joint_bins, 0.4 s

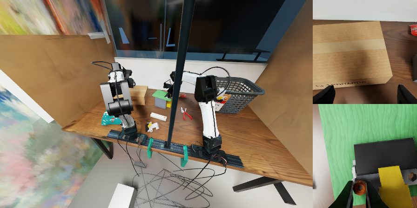R joints 32 124 114 -60 -12 -32, 405 43 150, 17 33 -93, 91 -40 2, 15. L joints 32 68 62 -34 26 19, 329 374 278, 81 1 -58, 1 -100 0, 69. Camera -296 9 621, 76 17 -63, 22 -98 0

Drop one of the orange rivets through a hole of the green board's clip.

128 131 134 122 129 128 64 128 128 128 128 128 128 162
